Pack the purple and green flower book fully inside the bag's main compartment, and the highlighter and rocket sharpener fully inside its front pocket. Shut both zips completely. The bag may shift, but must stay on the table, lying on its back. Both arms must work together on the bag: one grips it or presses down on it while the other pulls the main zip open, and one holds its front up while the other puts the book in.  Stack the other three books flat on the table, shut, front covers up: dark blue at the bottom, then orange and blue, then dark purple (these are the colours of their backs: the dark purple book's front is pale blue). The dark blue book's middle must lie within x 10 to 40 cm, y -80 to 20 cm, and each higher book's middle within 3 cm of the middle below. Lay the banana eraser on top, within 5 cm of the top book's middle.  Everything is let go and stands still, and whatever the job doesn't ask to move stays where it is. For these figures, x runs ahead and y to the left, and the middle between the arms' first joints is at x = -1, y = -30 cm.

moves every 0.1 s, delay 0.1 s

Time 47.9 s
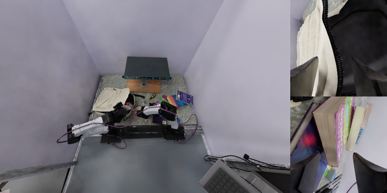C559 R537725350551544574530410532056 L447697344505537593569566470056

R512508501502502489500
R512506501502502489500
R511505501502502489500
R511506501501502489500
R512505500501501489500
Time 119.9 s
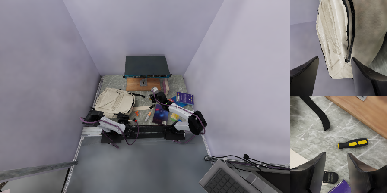C559 R519706374449545574577486562037 L447711325493540591507592460055

R451496492498482496500 L496513499502500503500
R450497494498482495500 L498506499
R452498495498482495500
R452500501498481495500 L498496499
R453502506499481495500 L497495500
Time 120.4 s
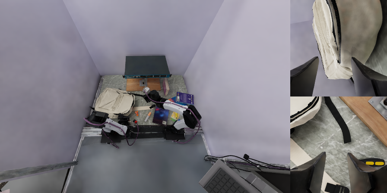C559 R502705373438548562563483576037 L446716324491539591506592461055

R453503510499481496500 L496495500501500503500
R454506514499481496500 L496495500501500504500
R456507517498482496500 L496495500501500504500
R457506520498482496500 L497495500501500503500
R460507522498483496500 L498497501
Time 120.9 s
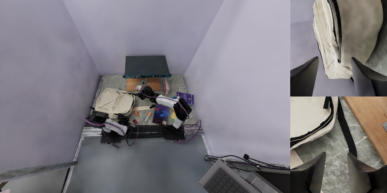C559 R485708380430551549546480586037 L446716324491539592505592461055

R465508519498484496500 L499498500
R472509516498486497500
R477508512497488497500
R484506506497491498500
R486506503497493498500
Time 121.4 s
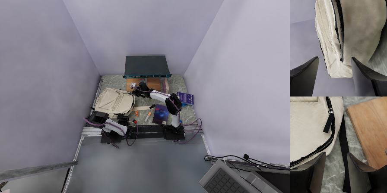C559 R473711389425553539532479592037 L445715324490538592503592462055

R488507501497495499500
R488508502497496499500
R488508502497497499500
R489507501498497499500
R489505501498497500500
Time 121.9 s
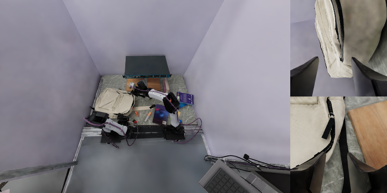C559 R470714391424555536529479593037 L445715324490538592503592462055

R489504502498497500500
R489504502498498500500
R490502501498498500500
R492501499498498500500
R493499498498498500500
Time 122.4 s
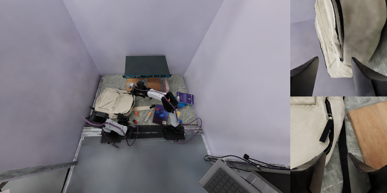C559 R469716392425555536529479593037 L445715324490538592503592462055

R493498498498498501500
R493499498498498500500
R493500497498498500500
R494500497498498500500
R497502495498498500500
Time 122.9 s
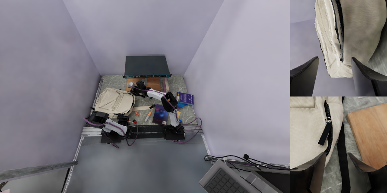C559 R468715393424554536529479593037 L445715324490538592503592462055

R498503495
R498502496
R499501497
hold
hold
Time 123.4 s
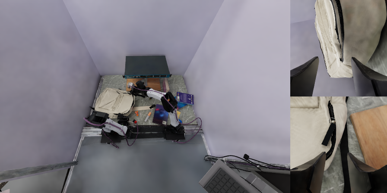C559 R467715392423555533527480594037 L445715324490538592504592462055

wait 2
R495506497
R489511493
R483516491
R481518492
R487514498
R490508507501503501500
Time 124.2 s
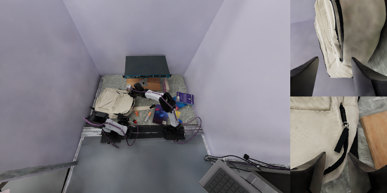C559 R462721387423557530523481595037 L445715324491538592504592462055

R491502513502504502500
R490500515502504502500
R493501512502504501500
R493501510502503502500
R493501509502502502500
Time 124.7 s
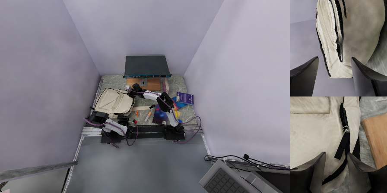C559 R459723389424557531525481595037 L445715324491538592504592462055

R491501509501502502500
R489502510502502502500
R490501509
R493501507
R495501504
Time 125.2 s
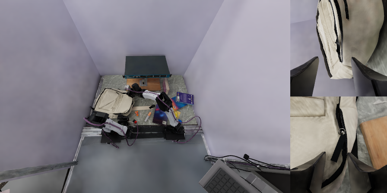C559 R457724391424556532525480595037 L445715324491538592504592462055

R497501502
R498501502
R498501502500502500464
R498501502500502500464
R498501502500502500477
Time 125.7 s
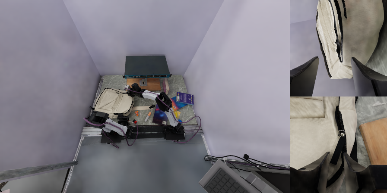C559 R456724392423555533526480595018 L445715324491538592504592462055

R499502501500500500489
R499502501501500499489
R500502500501500499489
R500502500
R500502500
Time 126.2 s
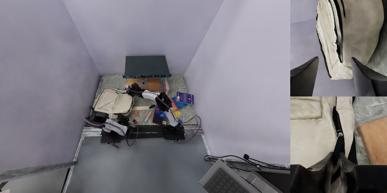C559 R456724392424555534528481594011 L445715324491538592504592462055

R500503499
R500502499
R501502499
R501502499
R501502499
R500502499
R500502499
R501502499
R501502499
R501502499
R501502499
R501502499
R501502499
R501502499
R501502499
R501502499
R501502499
R501502499
R501502499
R501502499
R501502499
R501496500
R502489500
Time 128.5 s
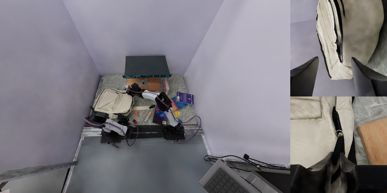C559 R456724392424555534527479594011 L445715324491538592504592462055

R502483501
R502477501
R503470501
R503464502
R502459503
R502454503498501503490
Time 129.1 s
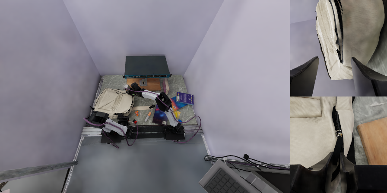C559 R456723392425557533525478594011 L445715324491538592504592462055

R502450504499501504490
R502447505500501505490
R502450505500501505490
R502453505501501506490
R502455505501501506490
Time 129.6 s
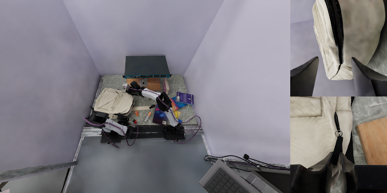C559 R456719392427560532524480595011 L445715324491538592504592462055

R501457505501501507490
R501457505501502507490
R501456506502502507490
R500458504502501507490
R499461503502501507490
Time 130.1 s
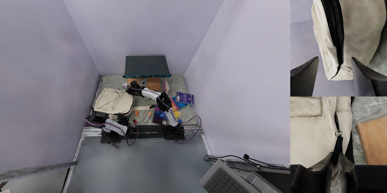C559 R457718392427561531524481595011 L445715324491538592504592462055

R498468504502501507490
R497477504502501506490
R496488505502501504490
R498496505502501502490
R498499506
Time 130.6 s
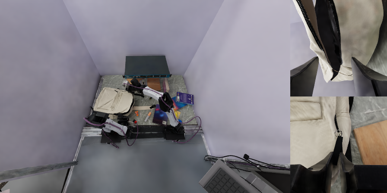C559 R457709391424557531525482595011 L445715324491538592504592462055

R498499505
R498499505
R499500505
R499501504
R500502503
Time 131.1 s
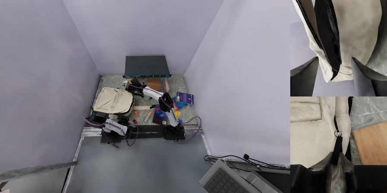C559 R456708392423556531525481595010 L445715324491538592504592462055

R500503502
R501503502
R501504502
R501504501
R501504501
R501504501
R501504501
R500503500
R500503500
R500503500 L500494504
R500503500 L501488507
R500503500 L503488514501499501500
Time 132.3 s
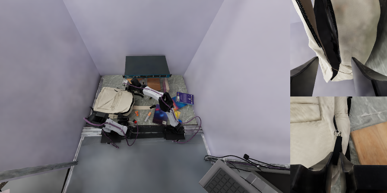C559 R456708392423555532526480595010 L445715324491539592504592462055

R500503500 L505489519502498501500
R500504500 L506493525504499503500
R501504499 L510495527505500502500
R501505499 L513496529506501501500
R501505499 L513497531506501501500
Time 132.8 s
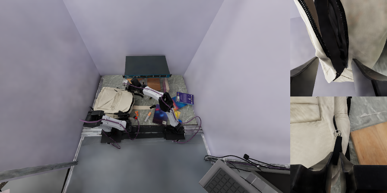C559 R456707393423555533526480594010 L445713331484540590507592461055

R501505499 L513497531507500502500
R501505499 L511497531507499503500
R501505499 L509496523506501503500
R501504499 L507494520506500503500
R501504499 L505492517506500503500
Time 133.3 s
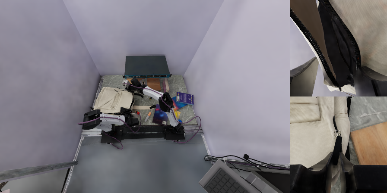C559 R456707393423555533526480594010 L449714340481538591508593463055

R500504499 L502490517507498502500
R500504499 L502491514507499502500
R500504499 L501485511508499502500
R500503498 L500478508509500502500
R499502497 L499479507508499502500
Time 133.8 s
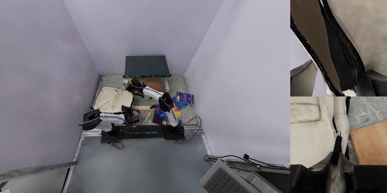C559 R456708393424555534527480594010 L450712344479536591506593465055

R498502496 L498481506508499501500
R498502496 L499484505507498501500
R499501496 L499485505507498501500
R500502497 L499485505507498500500
R500501498 L499486505507498500500
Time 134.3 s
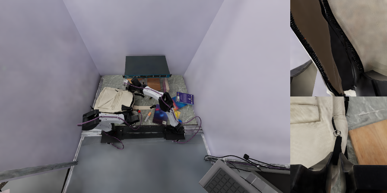C559 R457708394424555534527480594010 L451711344480535592506594466055

R499501498 L498487505507498500500
R499501497 L498489504506499501500
R499502496 L498492503504499501500
R498501496 L500495501
R498501496 L500498501
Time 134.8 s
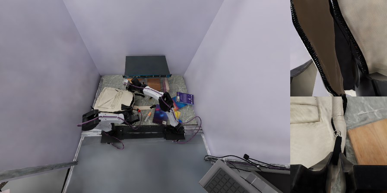C559 R457708394424555535528480594010 L450708345478530593505595471055

R498501496
R498501496
R498501496
R499501496
R499501496
R499501497
R499502497
R499501497
R499501497
R499501497
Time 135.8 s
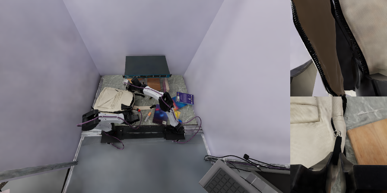C559 R457708394424555534528480594010 L450707346478529593505596472055

R499501497
R499501498
R500501498
R500501498
R500510500
R500519501
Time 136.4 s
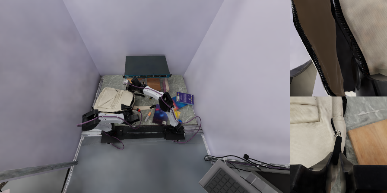C559 R457708394424555534527480594010 L450707346478529593505596472055

R501519501
R501517501
R501513502499500499521
R501511502499500499521
R501511502499501499519
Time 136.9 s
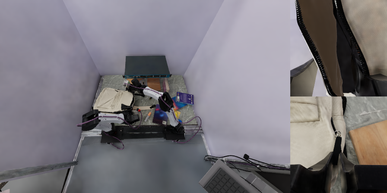C559 R456710393422554532526481595019 L450707346478529593505596472055

R505512507501504498500
R508513510501505497500
R509512510501505496500
R508510509500505496500
R508508508500504497500
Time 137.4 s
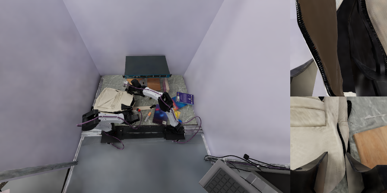C559 R455711392421553530524481595029 L450707346478529593506596472055

R507505507500503498500
R517494499
R527484491500502499500
R529480489
R533466485501505503521
